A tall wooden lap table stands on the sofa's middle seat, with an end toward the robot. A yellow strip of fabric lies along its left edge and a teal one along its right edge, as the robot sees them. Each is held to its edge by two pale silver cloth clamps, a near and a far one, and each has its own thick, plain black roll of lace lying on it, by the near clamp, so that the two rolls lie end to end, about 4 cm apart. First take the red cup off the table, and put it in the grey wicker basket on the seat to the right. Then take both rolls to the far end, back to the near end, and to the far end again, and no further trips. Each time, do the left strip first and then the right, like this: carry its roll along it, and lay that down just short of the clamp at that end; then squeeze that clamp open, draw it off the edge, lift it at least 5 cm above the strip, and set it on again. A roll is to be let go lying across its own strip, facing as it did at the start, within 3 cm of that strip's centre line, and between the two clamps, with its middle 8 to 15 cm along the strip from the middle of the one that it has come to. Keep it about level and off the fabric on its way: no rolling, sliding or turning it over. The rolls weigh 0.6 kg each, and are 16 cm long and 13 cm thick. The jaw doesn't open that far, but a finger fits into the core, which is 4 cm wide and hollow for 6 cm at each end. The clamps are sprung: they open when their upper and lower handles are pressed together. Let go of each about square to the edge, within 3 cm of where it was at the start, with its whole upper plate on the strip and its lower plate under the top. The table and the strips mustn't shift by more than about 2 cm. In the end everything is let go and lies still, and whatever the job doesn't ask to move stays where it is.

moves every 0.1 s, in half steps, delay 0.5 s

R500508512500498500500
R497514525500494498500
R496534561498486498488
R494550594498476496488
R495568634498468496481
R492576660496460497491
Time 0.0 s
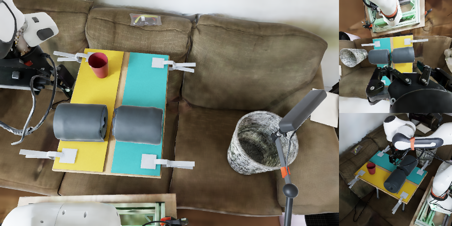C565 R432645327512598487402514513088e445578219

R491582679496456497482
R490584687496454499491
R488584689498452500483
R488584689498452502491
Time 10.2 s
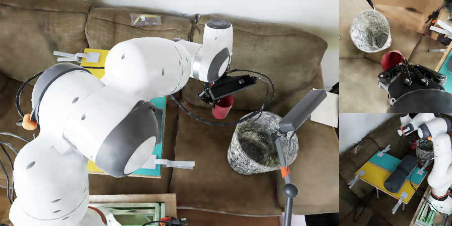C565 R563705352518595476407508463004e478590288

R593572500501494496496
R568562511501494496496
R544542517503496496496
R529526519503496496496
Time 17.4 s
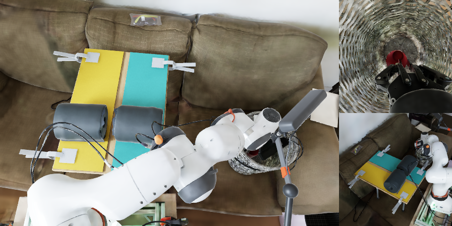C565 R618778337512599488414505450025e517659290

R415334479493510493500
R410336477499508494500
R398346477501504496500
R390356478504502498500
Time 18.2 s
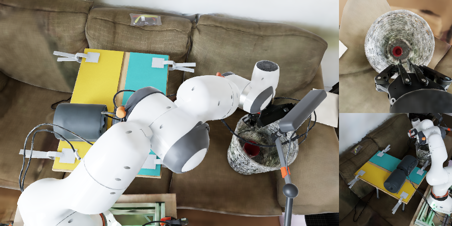C565 R607729346524594477409513460025e502619297

R290434515482512484500
R296438514484512482500
R302444509487510479500
R307444506489510477500
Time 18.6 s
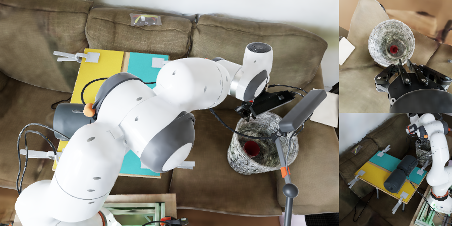C565 R589712348525593475408515463025e489602294

R309446504491508475500
R311444506493508475500
R311444504497506474508
R315444503498504472508
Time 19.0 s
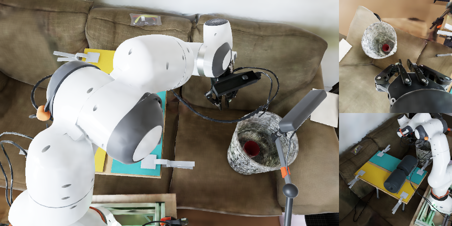C565 R559703356529589464407518467025e474592293

R319444501500502472514
R320444499502500469508
R324444496504500469514
R326444496506498469508
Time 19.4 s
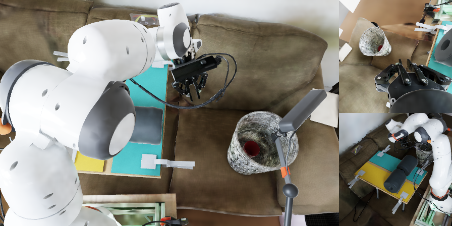C565 R529697360536583458408525471027e462586290

R328446494508496467514
R330448492510496466508
R331450489514494464514
R331450489516494464507
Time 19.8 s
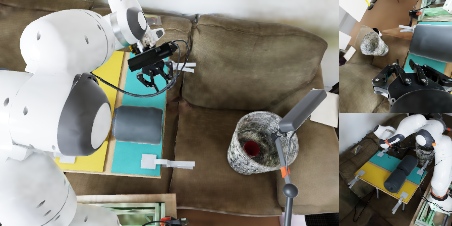C565 R499690363544578456410536473044e453583286

R333452487519492461513
R333454487521490459508
R333464483522488455508
R333474483524488453500
